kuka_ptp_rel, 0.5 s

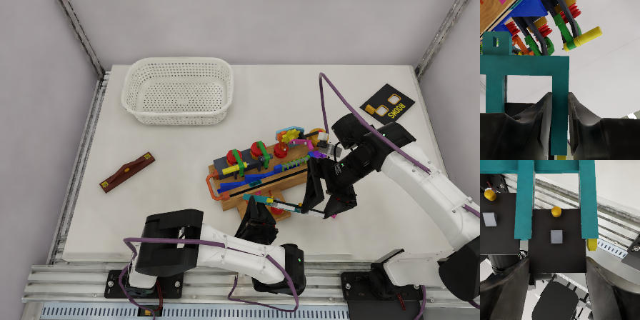R joints 28 74 69 -75 -31 29, 133 -117 196, -12 52 -85, 0 -85 -52, 62. L joints -94 111 75 -93 -64 82, 152 23 178, 91 21 -35, 0 86 52, 18. Camera -182 46 958, 50 1 -86, 1 -100 -1

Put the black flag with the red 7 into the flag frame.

R: PTP_REL {A1 0.00, A2 -0.21, A3 -0.20, A4 -0.18, A5 0.16, A6 -0.43}
R: GRIP(81.0)
L: PTP_REL {A1 0.00, A2 0.00, A3 0.00, A4 0.00, A5 -0.53, A6 0.07}
L: GRIP(4.1)
